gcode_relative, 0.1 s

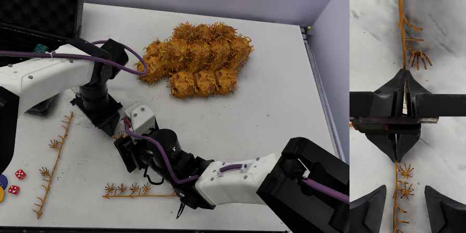R 295 9 40, 68 59 -44, 66 -75 1, 55. L 334 64 19, -2 0 -100, 66 -75 -2, 3. Camera 3 1 717, 47 -14 -87, -5 -99 13

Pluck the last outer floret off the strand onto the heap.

T1 G91 G1 X0.0 Y0.0 Z0.0 A0.0 B0.0 C0.0 S40.0
T2 G91 G1 X0.0 Y0.0 Z0.0 A0.0 B0.0 C0.0 S0.0
